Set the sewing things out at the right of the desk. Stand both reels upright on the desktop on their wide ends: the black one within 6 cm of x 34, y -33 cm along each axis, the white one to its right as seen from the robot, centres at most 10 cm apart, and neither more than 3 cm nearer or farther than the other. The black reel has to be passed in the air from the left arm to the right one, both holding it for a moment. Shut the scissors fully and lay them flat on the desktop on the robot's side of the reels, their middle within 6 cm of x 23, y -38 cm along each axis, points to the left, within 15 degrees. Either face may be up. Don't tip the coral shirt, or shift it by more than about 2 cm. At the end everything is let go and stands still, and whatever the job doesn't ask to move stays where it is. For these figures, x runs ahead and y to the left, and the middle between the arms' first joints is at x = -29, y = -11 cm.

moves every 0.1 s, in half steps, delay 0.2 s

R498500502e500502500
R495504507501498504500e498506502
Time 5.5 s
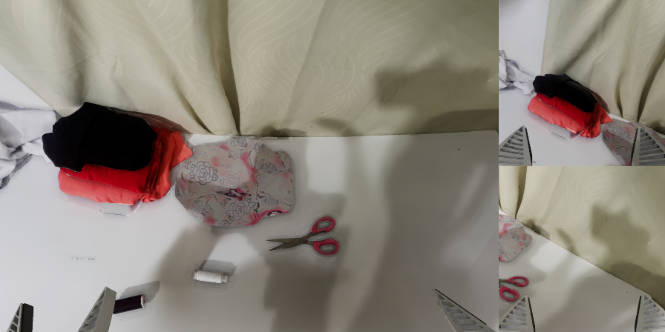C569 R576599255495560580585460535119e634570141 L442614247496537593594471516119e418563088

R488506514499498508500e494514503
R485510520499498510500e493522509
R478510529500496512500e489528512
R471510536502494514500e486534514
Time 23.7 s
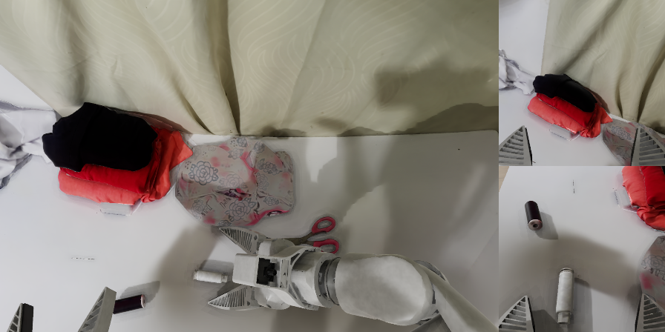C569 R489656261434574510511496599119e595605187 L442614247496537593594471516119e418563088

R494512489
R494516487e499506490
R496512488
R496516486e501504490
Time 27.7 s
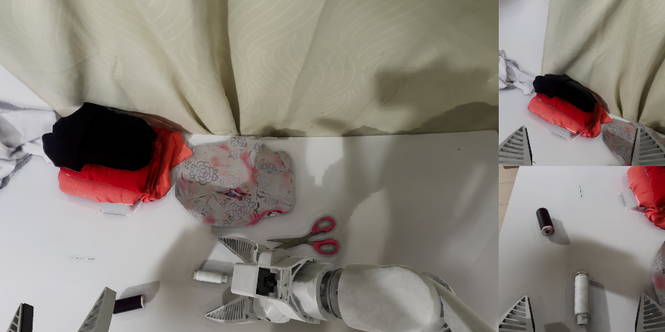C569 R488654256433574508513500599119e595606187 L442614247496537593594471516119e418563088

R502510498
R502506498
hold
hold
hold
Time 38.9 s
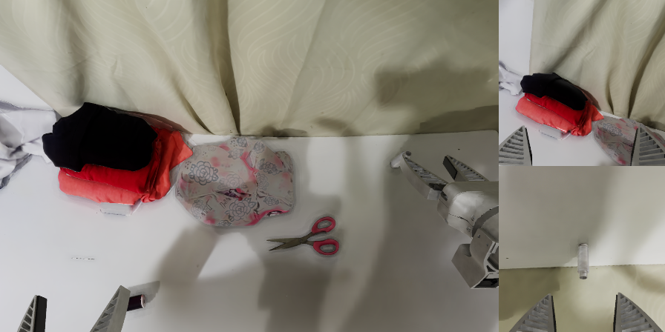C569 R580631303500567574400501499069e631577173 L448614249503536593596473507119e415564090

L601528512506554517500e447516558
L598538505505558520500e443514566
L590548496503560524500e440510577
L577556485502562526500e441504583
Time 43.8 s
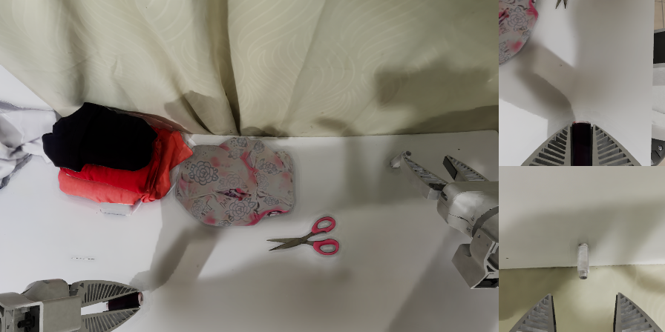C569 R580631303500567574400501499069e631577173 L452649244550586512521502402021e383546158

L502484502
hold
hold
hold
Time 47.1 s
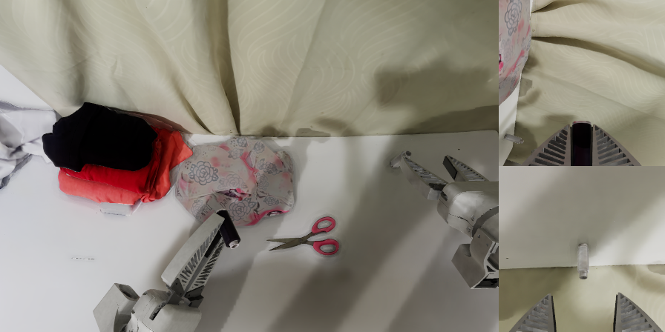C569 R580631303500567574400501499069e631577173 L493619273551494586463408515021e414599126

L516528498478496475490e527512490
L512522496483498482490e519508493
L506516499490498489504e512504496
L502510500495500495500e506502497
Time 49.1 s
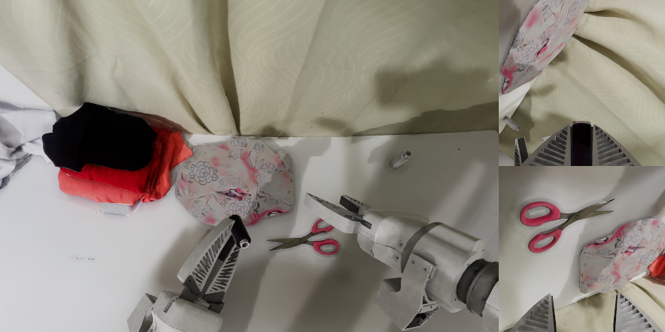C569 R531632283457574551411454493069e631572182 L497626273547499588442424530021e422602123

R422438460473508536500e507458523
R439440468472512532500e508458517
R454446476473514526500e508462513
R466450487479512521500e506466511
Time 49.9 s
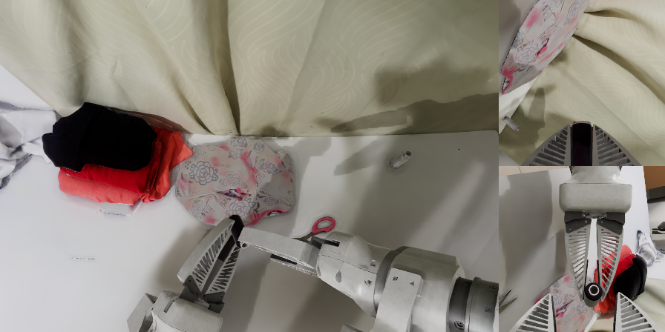C569 R505616264431567528439426527069e633559189 L497626273547499588442424530021e422602123

R501494506
R501496506 L500500500500500500490
R501498504
R503498504 L500500500500500500504
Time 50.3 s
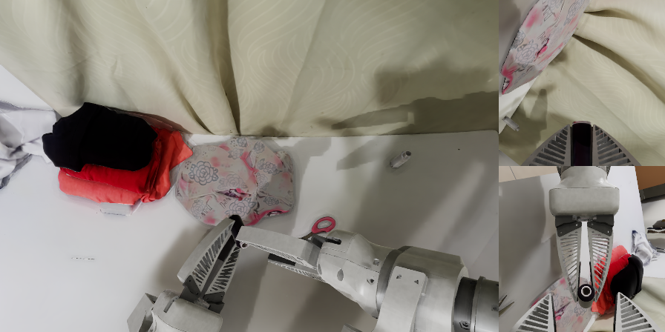C569 R504615264430566527440425530069e634558189 L497626273547499588442424530021e422602123

hold
hold
hold
hold
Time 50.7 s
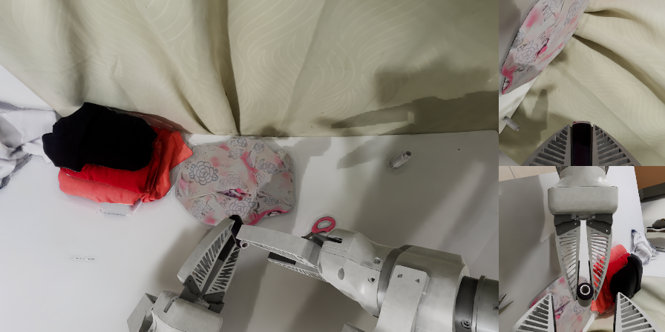C569 R504614265430566528441425530069e633558190 L497626273547499588442424530021e422602123

R487514508e493512511 L500500500500500500490
R458538518e475532536 L500500500500500500504
R448548517e470540543
R466530505e481524523
R488512500
R498504500 L500500500500500500490
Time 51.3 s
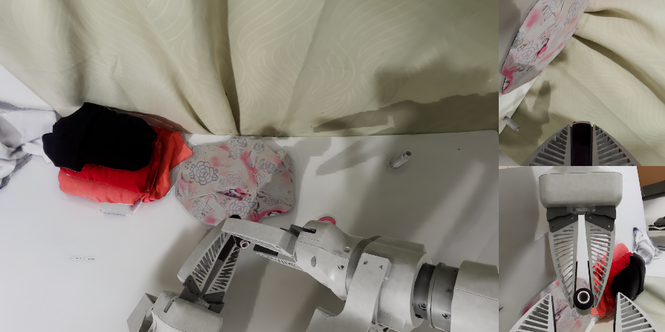C569 R498620268430566528441425530069e630562194 L497626273547499588442424530021e422602123

R500504500
R500504498 L500500500500500500504
R500504498
hold
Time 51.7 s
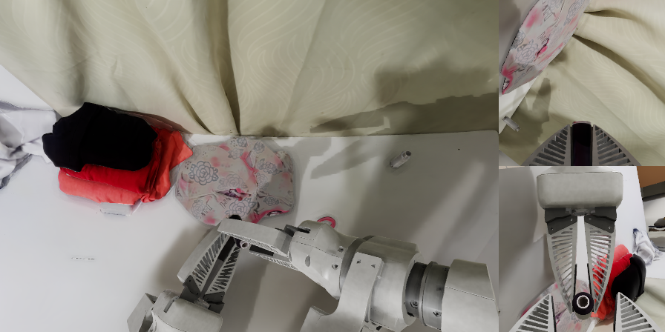C569 R497620268430566528441425530070e629563195 L497626273547499588442424530021e422602123

hold
hold
hold
R498500500502500500460
R500500500502500500460 L500500500500500500490
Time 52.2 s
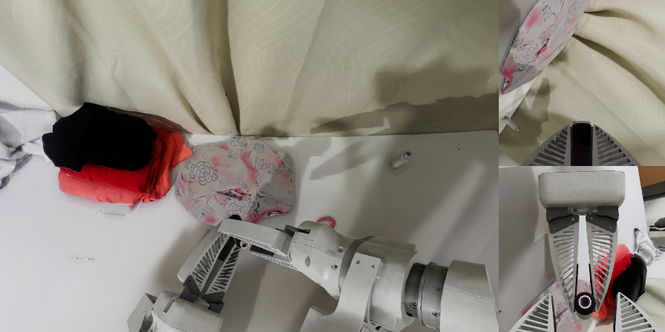C569 R497621268430566528441425530070e629563195 L497626273547499588442424530021e422602123

R500500498500500500463
R500500500500500500489 L500500500500500500504
R500500500500500500491
R500500500500500500492
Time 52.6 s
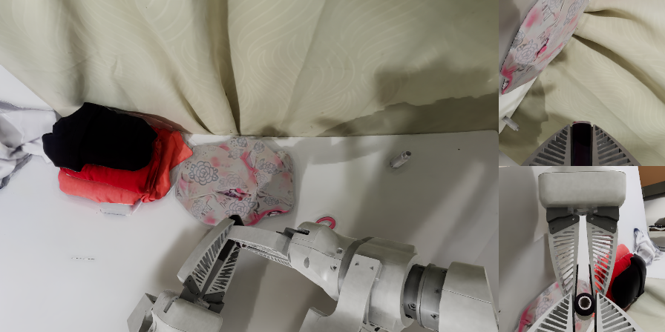C569 R497621268431566528441425530024e629563195 L497626273547499588442424530021e422602123

R500500500500502500492
hold
hold
hold
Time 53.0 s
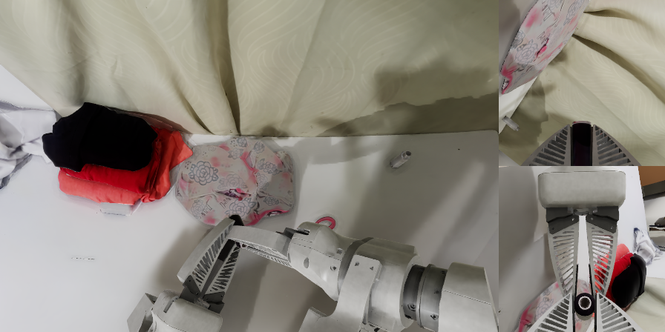C569 R497621268431566529441425530023e629563195 L497626273547499588442424530021e422602123

L500500500500500500490
L500500500500500500504
hold
L500500500500500500540
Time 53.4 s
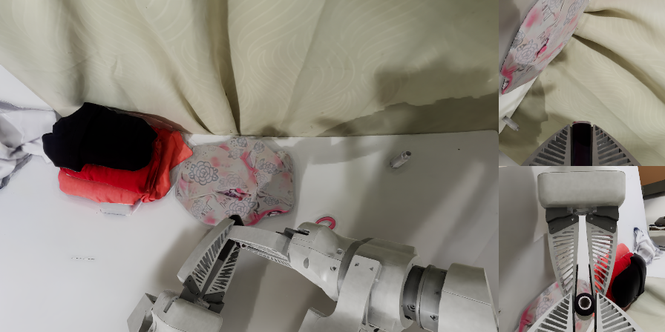C569 R497621268431566529441425530023e629563195 L497626273547499588442424530021e422602123

L500500500500500500540
L500500500500500500535
L500500500500500500514
L500500500500500500507
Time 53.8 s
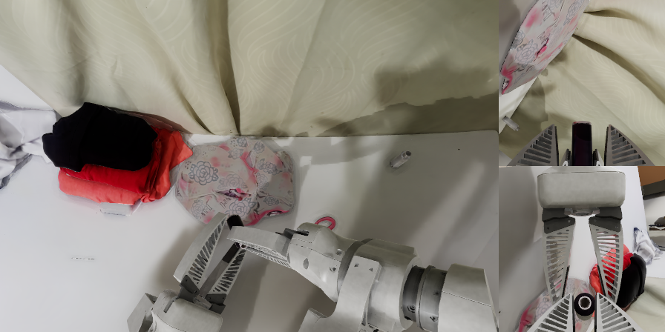C569 R497621268431566529441425530023e629563195 L497626273547499588442424530060e422602123

hold
hold
L487502478e491486481
L463502434e477458447
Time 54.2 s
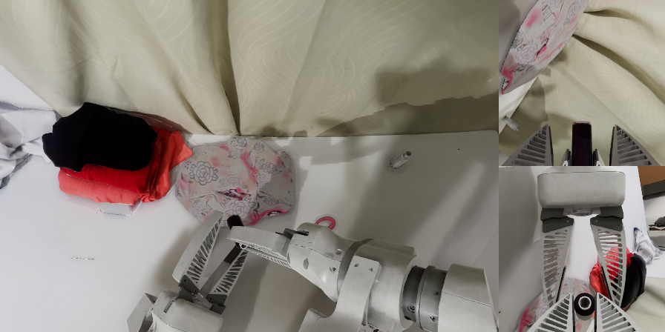C569 R497621268431566529441425530023e629563195 L497626273547499588442424530069e421601122

L459502421e471448439
L483506448e483468464
L498504482
hold
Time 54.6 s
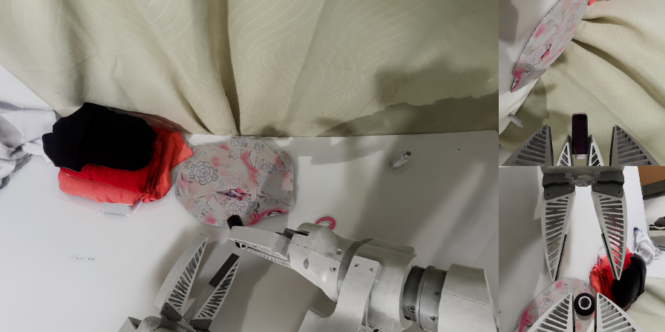C569 R497621268431566529441425530023e629563195 L492626264547499588443424530069e419596116

L498496498
L498496498
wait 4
R503500506498502500490e500500500
R508504517494508503490e500498502
R519508536487516506490e499498504
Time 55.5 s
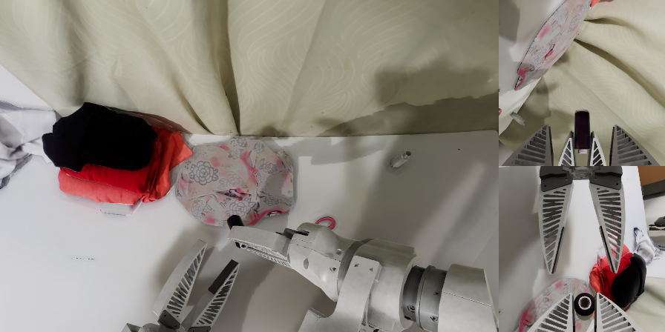C569 R497621268431566529441425530023e629563195 L491626262547499588443424530069e418595114

R530508554481524507490e497496508
R540508573477532509490e495496511
R552514584473540510490e496494513
R565520590469546510490e496492515
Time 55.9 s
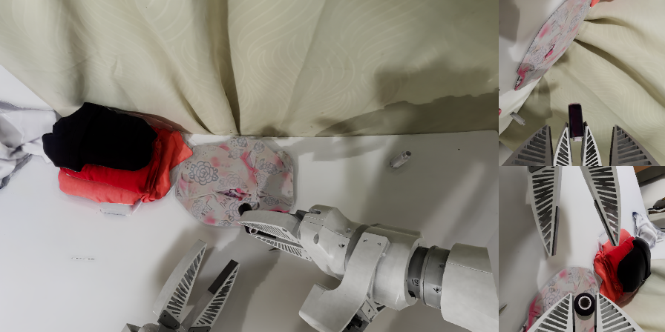C569 R502623276432567531449427545023e629563196 L491626262547499588443424530069e418595114

R576522595467550513490e494492515
R586526597465554513490e494492517
R595532592463556511490e492490517
R600532583463556513490e493490519
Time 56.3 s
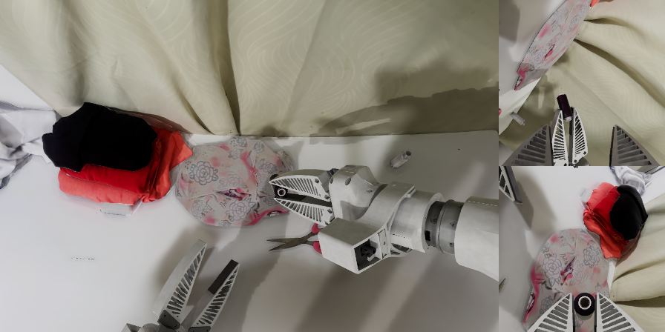C569 R514628291437569536470436571023e628562197 L491626262547499588443424530069e418595114

R603532573463556513490e494488517
R601532559463556513490e494488517
R595526547465554513490e494488517
R586522535467550513490e494490515
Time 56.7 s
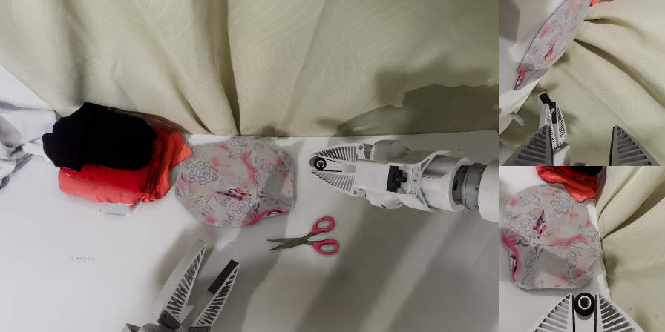C569 R537638307446575539513462591023e627560201 L491626262547499588442424530069e418595114

R576518526469544512490e494490515
R563516516471538512490e494490515
R550508511477534511490e496490513
R535502507481528509490e497492508
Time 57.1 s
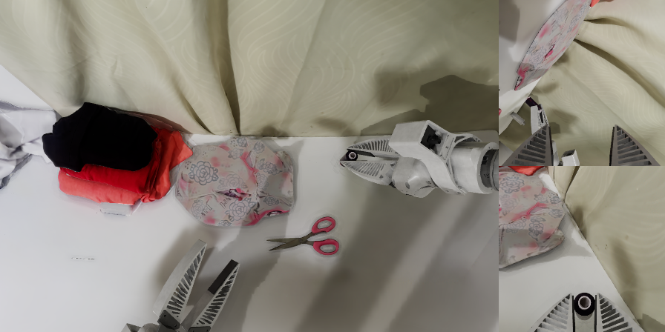C569 R555645312453580538546486588023e626559203 L491626262547499588442424530069e418595114

R525498505487520508490e497494508
R511496507493510505490e499494504
R503494506e499496504
R495490505
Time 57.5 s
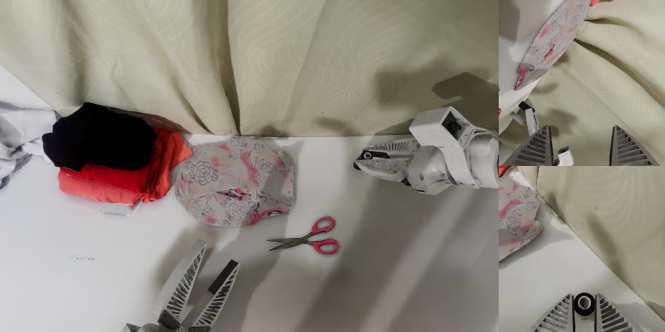C569 R563648312455582536561499579023e625558205 L491626262547499588442424530069e418595114

R492490503
R492490503
R492490503
R496494503
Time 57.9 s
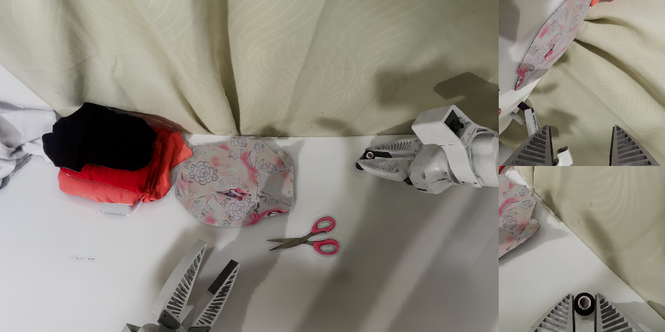C569 R563648312455582535562500579023e625557205 L491626262547499588442424530069e418595114

R498496502
R498496502
R498498500
R498498500
hold
R500502500
R500504500
R500506500
R500508500
R500510500
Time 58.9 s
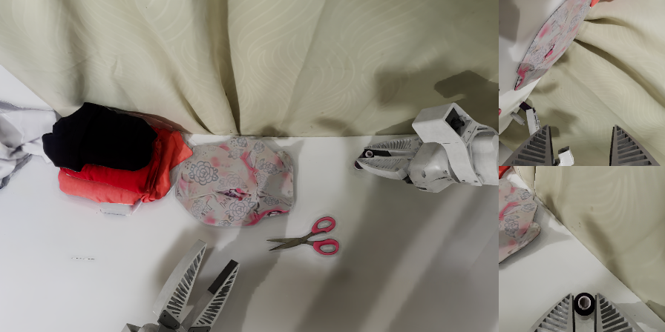C569 R563647313454582535562500579023e625557205 L491626262547499588442424530069e418595114

R502512498
R502514498
R502516498
R502516498
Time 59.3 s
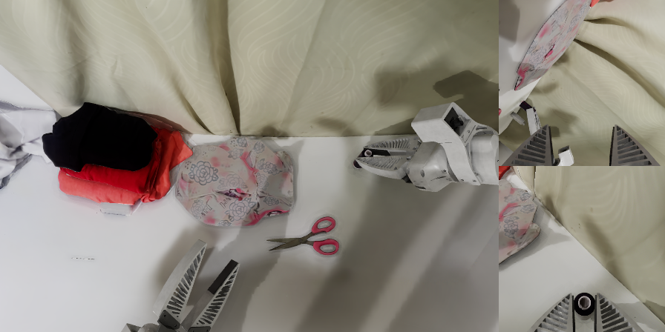C569 R562647313454581536562500579023e625557205 L491626262547499588442424530069e418595114

R503516495
R503516495
R503516495
R503516495
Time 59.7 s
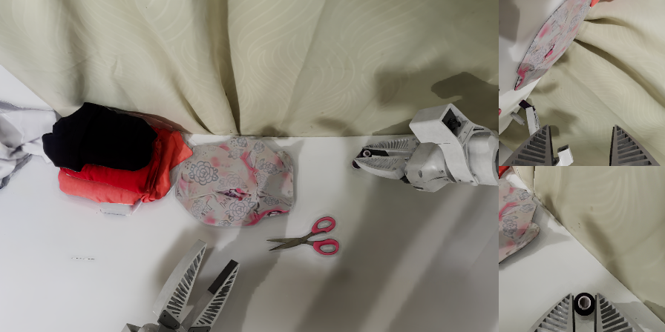C569 R562648313454581536562500579023e625558206 L491626262547499588442424530069e418595114

R505518495
R505518495
R500500500500500500490
hold
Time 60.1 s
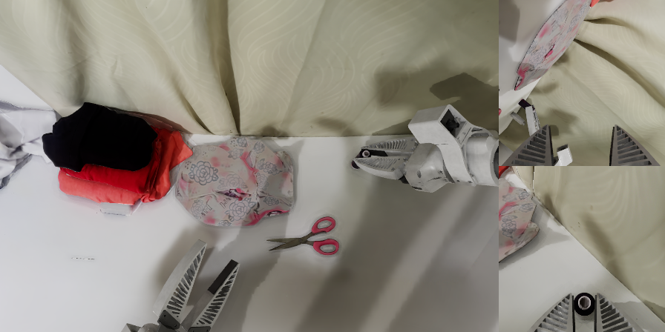C569 R562649314454581536562500579023e625558206 L491626262547499588442424530069e418595114

hold
R502504498
R502504498500500500540
R502502498500500500540
R500502498500500500536
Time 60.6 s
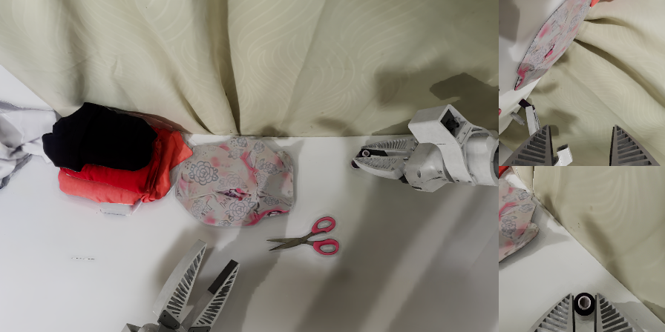C569 R562649314454581536562500579023e625558206 L491626262547499588442424530069e418595114

R500502500500500500514
R506480497500500500506
R511460492
R519430489
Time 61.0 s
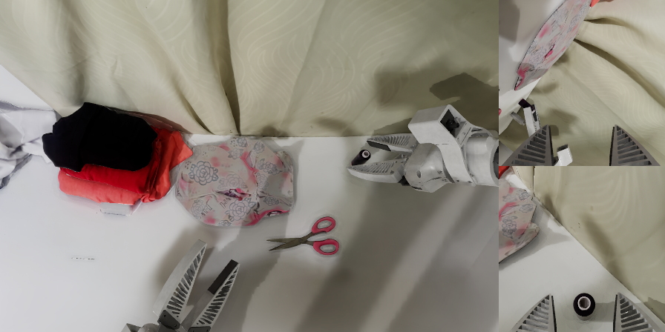C569 R562649313454581536562500579069e625558205 L491626262547499588442424530069e418595114

R520410487
R519424491
R514446496
R506472499500500500537
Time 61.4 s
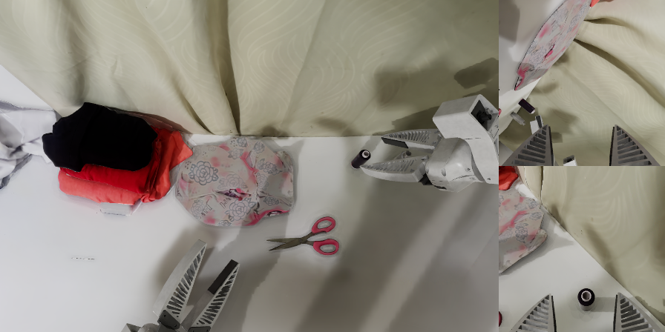C569 R565637310454581535561501579069e628553202 L491626262547499588442424530069e418595114

R500484502500500500537
R500492502500500500521
R498494502
R498494502
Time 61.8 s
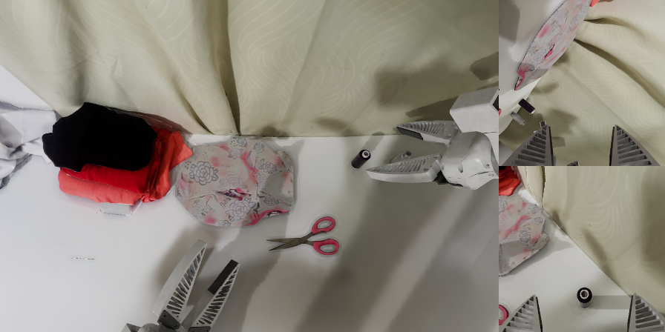C569 R567632310454581535562501579103e629551201 L491626262547499588442424530069e418595114

R498496502
hold
hold
hold
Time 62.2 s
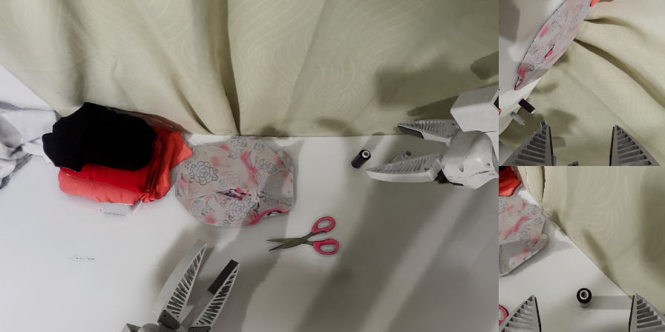C569 R566632310454581535562501579105e629551202 L491626262547499588442424530069e418595114

R478502489502490498500e499498504
R428510457501464492500e489490520
R383524411500432482500e479476539
R374526374496410474500e471462552
R410526359496406468500e469450553
R461522374496418468500e473450542
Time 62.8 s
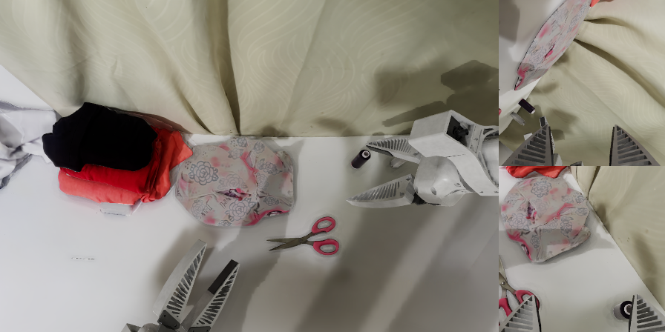C569 R551637296453586518534499594105e627548206 L491626262547499588442424530070e418595114

R493510422497446476500e481462527
R500500472501478490500e492482513
R499500496502494498500
hold
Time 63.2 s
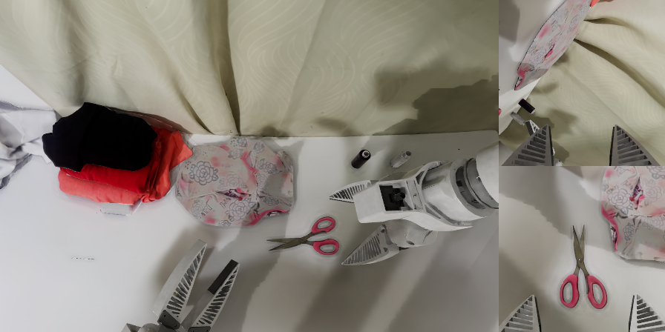C569 R543641275466594495487501599105e622541213 L491626262547499588442424530070e418595114

R504504501
R504504501
R504504499
R502502502
R502502502
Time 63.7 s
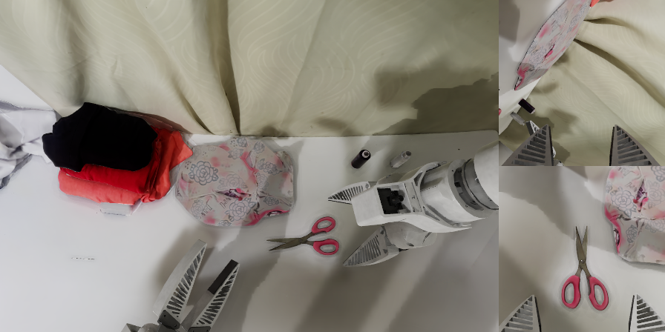C569 R543641275467594495486501599105e622541214 L491626262547499588442424530070e418595114

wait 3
R494532499e493512507
R480588499e482538517
R474608489e476548517
R483568482e485532510
R494524489
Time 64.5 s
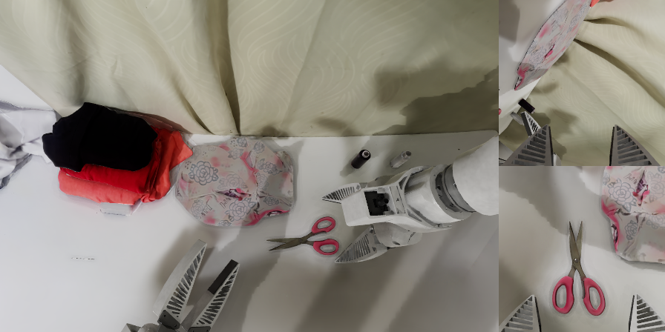C569 R541650276467594496486499599105e620543215 L491626262547499588442424530070e418595114

R499506496
hold
hold
hold
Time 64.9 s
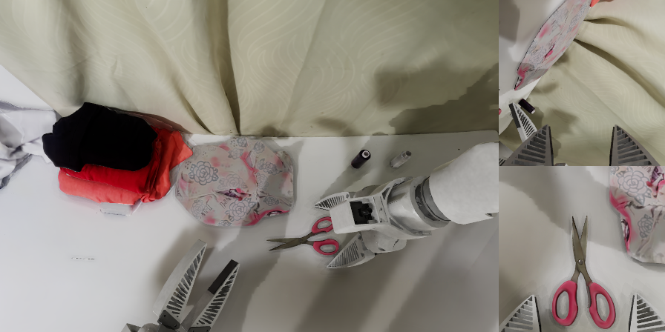C569 R540656275467594495486500599105e619546216 L491626262547499588442424530070e418595114

hold
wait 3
R498498500500500500494
R498498500500500500494
R500498500500500500488
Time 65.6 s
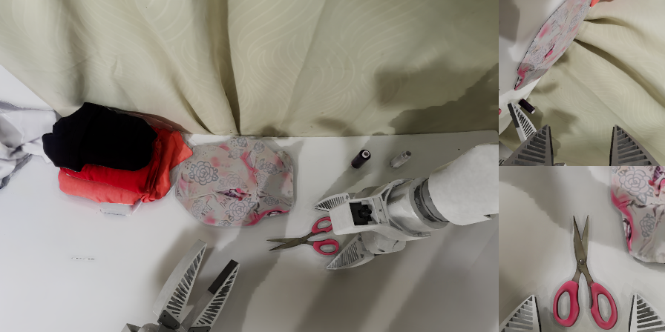C569 R540656274467594495486501599104e619547216 L491626262547499588442424530070e418595114

R500498502500500500488
R500500502500500500488
R500500502500500500488
R500500500500500500488
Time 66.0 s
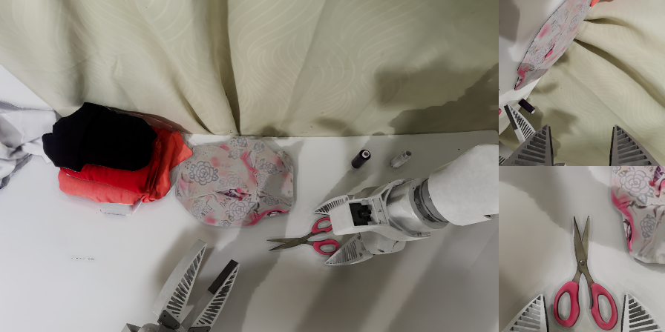C569 R540656274467594495486500599086e619547216 L491626262547499588442424530070e418595114

R500500500500500500488
R500500500500500500488
R500500500500500500488
R500500500500500500488
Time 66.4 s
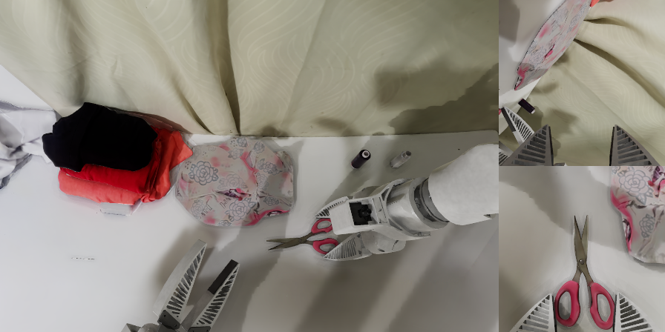C569 R540656275467594495486500599068e619547216 L491626262547499588442424530070e418595114

R500500500500500500488
R500500500500500500494
R500500500500500500494
R500500500500500500494
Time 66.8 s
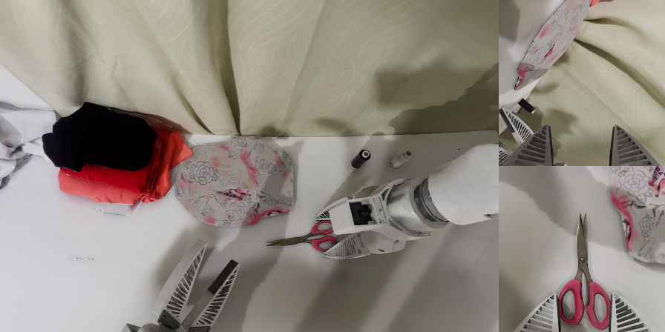C569 R540656275467594495486500599058e619547216 L491626262547499588442424530070e418595114

R500500500500500500504
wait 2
R500482500
R500464500
R501436504
R501418504
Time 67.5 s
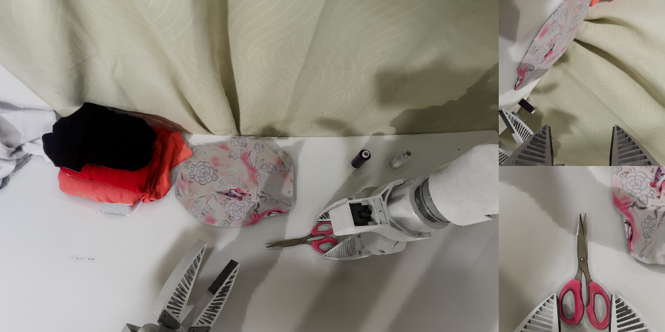C569 R540655274467594494485501599058e619546216 L491626262547499588442424530070e418595114

R499410504
R499410504
R501444504
R501476504
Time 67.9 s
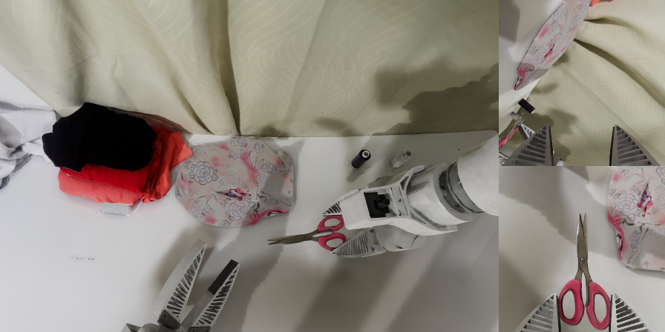C569 R540640274467594494485501599058e620540215 L491626262547499588442424530070e418595114

R500494498
R500496498
R500496498
hold
hold
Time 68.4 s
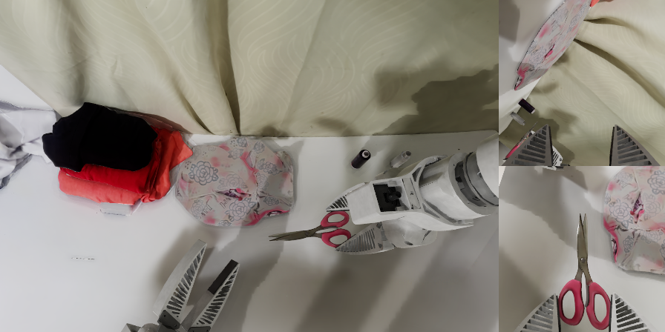C569 R540636275467594495485500599058e621538215 L491626262547499588442424530070e418595114

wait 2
R514506510500502502500e503506495
R554520541501510504500e512520484
R614544569501518504500e522536469
R671566571500524502500e529546458
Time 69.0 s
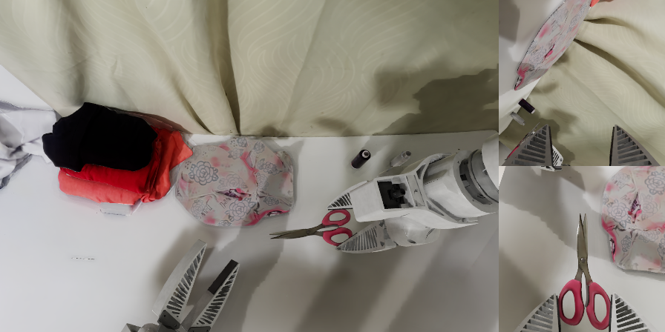C569 R540635275466594495486500599058e621538214 L491626262547499588442424530070e418595114

R701576549500524498500e531546449
R694572518497520496500e526540454
R639552497497512496500e518526467
R564526493e508512485
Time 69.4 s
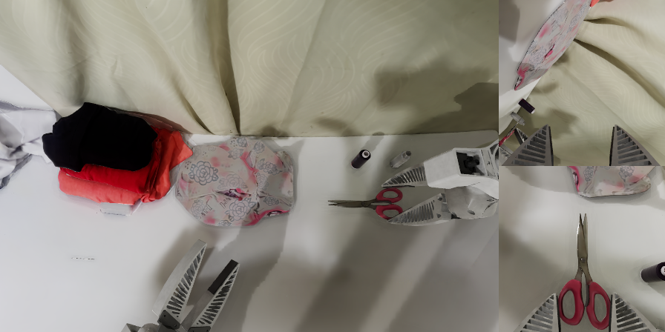C569 R574646288465594501502500600058e627545207 L491626262547499588442424530070e418595114

R518510496
R506506497
R504506497
R504506497
